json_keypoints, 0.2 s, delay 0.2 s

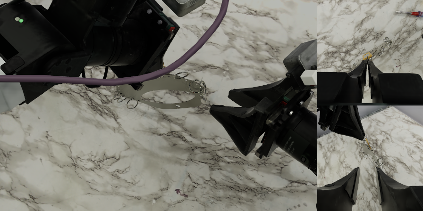R 383 -11 220, 37 91 -16, 90 -40 -17, 31. L 410 106 207, 59 -39 -70, -50 -86 6, 2. Camera 134 -4 755, 36 14 -92, 37 -93 0
{"right": {"points": [337.8, -120.6, 239.0, 359.6, -0.8, 224.3, 405.6, -21.1, 215.6]}, "left": {"points": [338.8, 153.8, 291.2, 404.7, 97.1, 207.8, 415.7, 115.9, 206.5]}}

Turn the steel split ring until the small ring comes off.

{"right": {"points": [319.4, -97.9, 233.9, 347.2, 21.3, 223.1, 393.7, -1.7, 216.4]}, "left": {"points": [340.3, 145.8, 310.3, 402.3, 111.6, 212.9, 405.9, 131.1, 210.4]}}
